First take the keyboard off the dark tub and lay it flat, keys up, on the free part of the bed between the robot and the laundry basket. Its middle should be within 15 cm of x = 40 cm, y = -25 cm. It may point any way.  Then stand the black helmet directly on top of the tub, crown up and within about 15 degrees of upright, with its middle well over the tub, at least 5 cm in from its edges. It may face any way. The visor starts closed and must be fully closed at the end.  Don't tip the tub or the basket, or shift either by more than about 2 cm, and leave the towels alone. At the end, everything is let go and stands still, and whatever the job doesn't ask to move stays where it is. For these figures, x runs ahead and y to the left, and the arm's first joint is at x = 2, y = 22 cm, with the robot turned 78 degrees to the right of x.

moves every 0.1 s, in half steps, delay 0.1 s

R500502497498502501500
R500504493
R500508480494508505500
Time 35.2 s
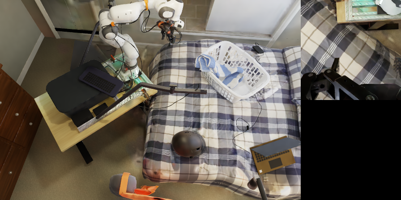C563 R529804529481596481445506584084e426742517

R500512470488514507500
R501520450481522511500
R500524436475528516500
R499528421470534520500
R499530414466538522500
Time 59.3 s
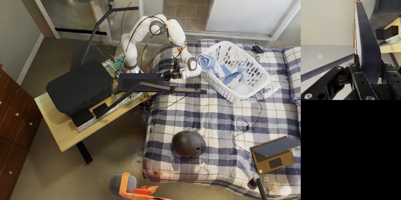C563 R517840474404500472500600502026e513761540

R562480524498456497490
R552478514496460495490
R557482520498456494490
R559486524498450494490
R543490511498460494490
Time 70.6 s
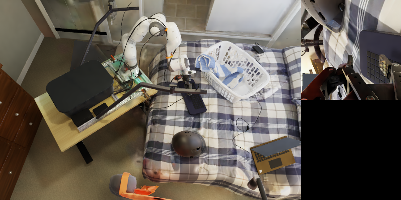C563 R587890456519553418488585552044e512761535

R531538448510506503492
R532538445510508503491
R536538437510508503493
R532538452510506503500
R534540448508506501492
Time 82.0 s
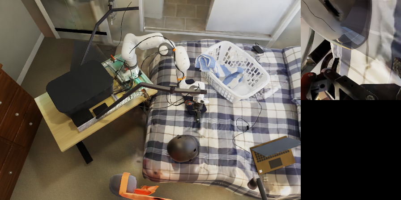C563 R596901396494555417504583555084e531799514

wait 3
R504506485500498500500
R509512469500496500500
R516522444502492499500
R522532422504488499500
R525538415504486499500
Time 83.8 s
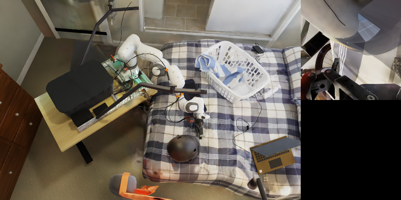C563 R601914364505556417495583556084e519828486

R500512473502498496500
R498508477
R494504478502500499500
R494502478
R491502477500500500500
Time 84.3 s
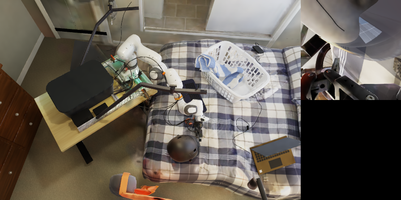C563 R600915361506555416496584554084e515834483

R492502479
R489502478
R487500479
R489498481
R487498482
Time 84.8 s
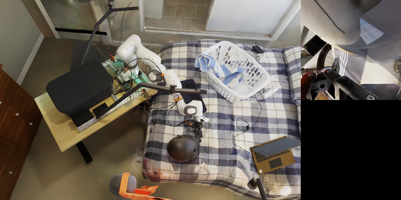C563 R600916360507554416496584553084e513837482

R487500485
R487500485
R487500485
R487500485
R488498487
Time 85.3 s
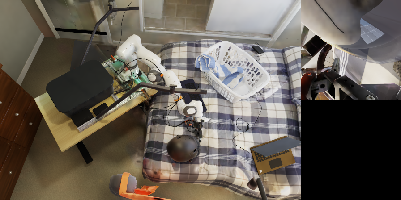C563 R600916359506554416496584554084e512838481

R490498490
R494498495
hold
hold
R502500503
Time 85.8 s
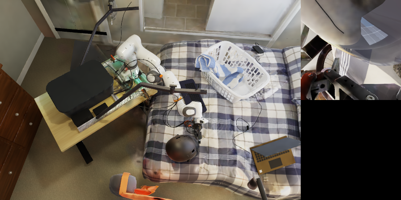C563 R599916357506555417496584555084e511839480

R502500503
R502500503
R502500503
R502500503
R502500503
R502498503
R502498503
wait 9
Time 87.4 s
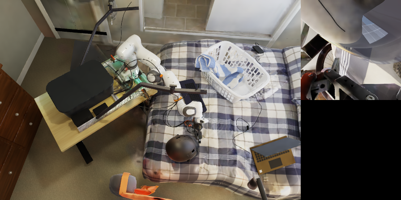C563 R599915358506555417496584555084e511838481

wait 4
R500500497
R499500496
R498498494
R496496491
R495488494496500498500
R495482494
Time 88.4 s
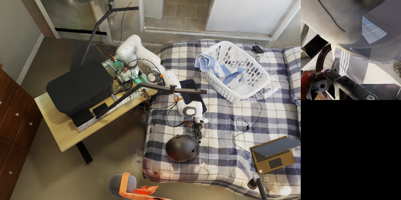C563 R599915358505555417496583555084e512837481

R495468496489504498500
R494456499480506500500
R491440501470510500500
R486432505466512500500
R479424505461516501500
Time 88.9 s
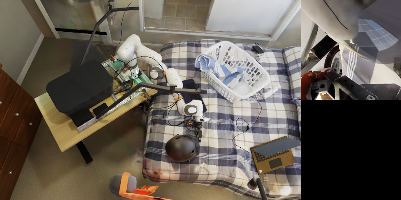C563 R598909358503546411499589546084e517832485

R473418507460520502500
R468416506460522502500e539464551
R464416504461522504500e531470542
R460420502461522504500
R457424502461524504500
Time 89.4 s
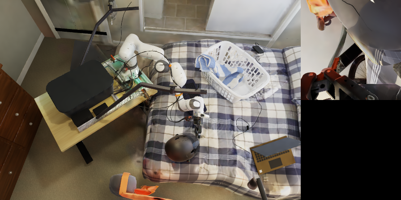C563 R593896359490524403502597524084e524827494

R456428500462524505500
R457430499461524508500
R469446498468518506500
R480462497474512504500
R496482498482506503500
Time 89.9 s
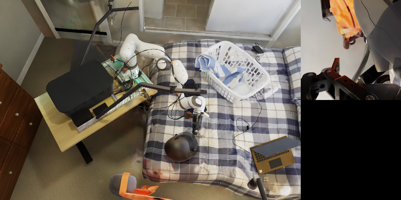C563 R583884359473506404501600506084e526826497

R509492499487500502500
R514498499490498500500
R516500498490498500500
R516500498492498499500
R517500500492496499500e488522484
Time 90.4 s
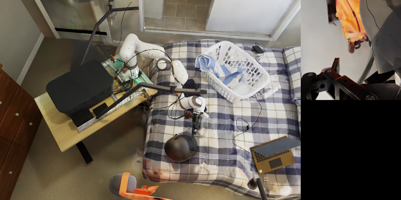C563 R582883359471502404500600502084e526828497

R517502500494496499500
R519500499
R519496499
R517492500
R514494502
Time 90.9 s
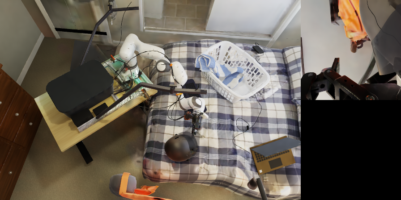C563 R584883359473500404500600500084e524830496

R507496502
R502500503
hold
hold
hold
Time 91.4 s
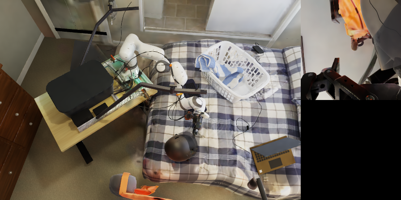C563 R585883359473500404500600500084e524830495

hold
hold
hold
hold
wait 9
R502506506498500501486
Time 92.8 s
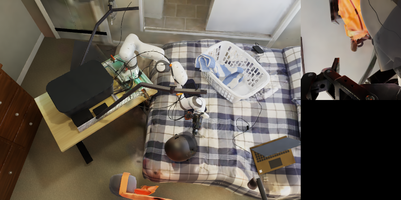C563 R584883359473500404500600500084e524830495

R504512509497500502486
R504516512494500502474
R503518515492500503484
R502520513491500501472
R503520510490498503481
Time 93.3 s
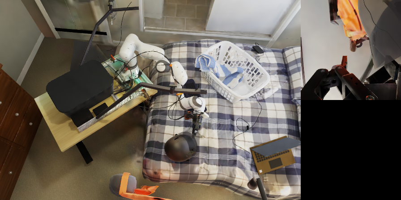C563 R584885361472500404499600500053e524831496

R501516509488498501475
R501514504487498499484
R500510503487498499472e485528486
R500508500486496498480e485526483
R499506496488498497475
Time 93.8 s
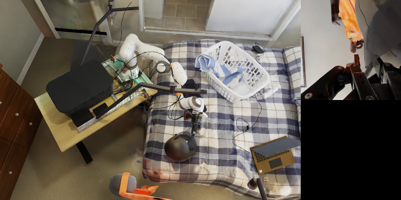C563 R583888363473495404496600496015e524833496

R496500491489498495485
R496494488491500494487
R497490490492500496491
R500494493495500496491
R500496493495500496492
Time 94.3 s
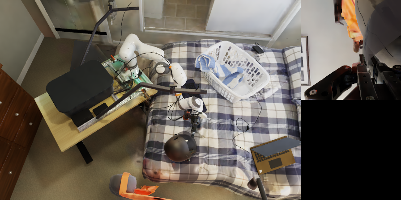C563 R582888362473493404497600494008e524833496

R501496494
R501496494
R501496494
R501496494
R501498494
R502502496
R502504499
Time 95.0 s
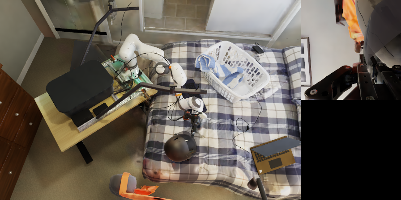C563 R582887362472492404498600492007e523834495

R502506499
R502506499
R502504499
R500504497
R500504497
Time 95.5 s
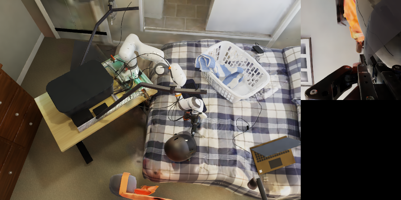C563 R582887362472491404498600491007e523835495

R500504497
R499504498
R499504498
R499504498
R499504498
R499504498
hold
R499504498
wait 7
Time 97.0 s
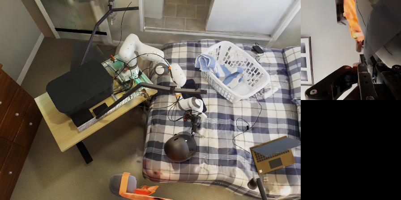C563 R582887361473491404498600491007e523834495

R498494501
R498486501
R498464501
R498444504
R497410512
R496380522
R497356540
R494338554494502502494
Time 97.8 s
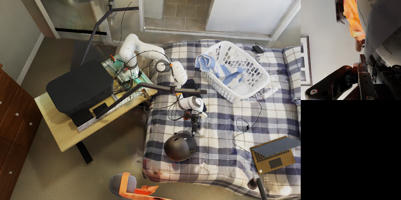C563 R583880361474494404499600494006e526825498

R491366549494502502494e526368563
R481376566494504502494e519364573
R472386580
R473400582
R479408580
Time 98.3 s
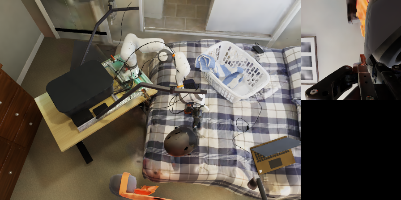C563 R582863370474494404499600494006e530807508

R482422557494502502494
R484432536492502503494
R484440519492502503494
R489444508491502501494
R495444506490502503494
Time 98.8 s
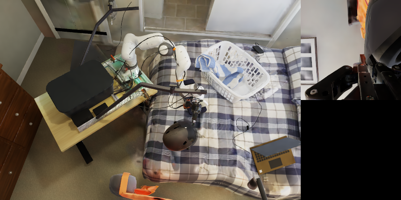C563 R579860376474496404499600496006e530798514

R502444506490502503494
R503448508491502501494
R499458508491502501494
R496474508494502502494
R496490505
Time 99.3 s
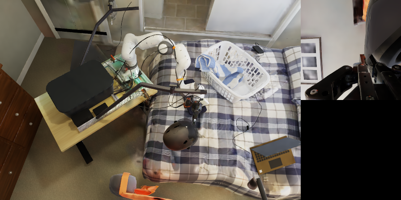C563 R580853377474492404498600492006e530796515

hold
R499506498
R500504497
R502504496
R505502496
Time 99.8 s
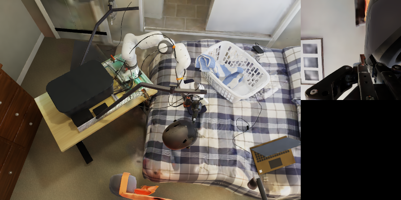C563 R579854377473492404498600492006e530795516

R505502496
R505502496
R505502496
R505502496
R505502496
R505500496
R502500496
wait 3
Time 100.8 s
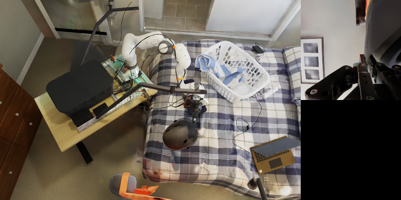C563 R580854377474491404497600491006e530796516

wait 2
R494502509
R493502520499502498494
R483504547497506500494
R472506577496508498494
R472510580497508500494
R464512593499510498494
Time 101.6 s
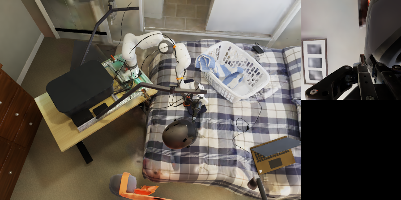C563 R579853382472487405497599487006e531796519

R456508599499512496494
R448506605499512496494
R452504587502510496494
R450504591502512496494
R445506594502512496494
